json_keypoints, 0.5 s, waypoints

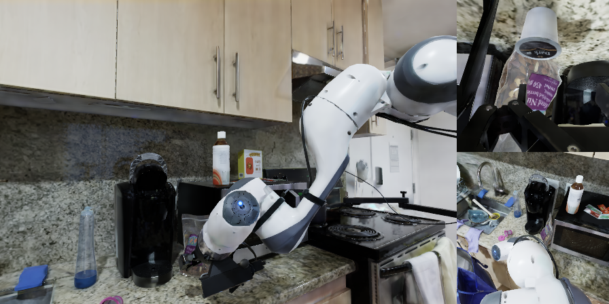R 712 -22 89, 62 -51 -60, 57 82 -10, 73. Camera 316 536 375, 48 -88 5, -88 -48 0
{"arm": {"points": [637.5, 38.4, 160.8, 686.1, -60.3, 93.9, 738.7, 15.7, 84.5]}}

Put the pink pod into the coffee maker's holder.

{"arm": {"points": [657.9, 71.9, 175.8, 747.1, 2.5, 114.5, 733.7, 83.8, 72.6]}}
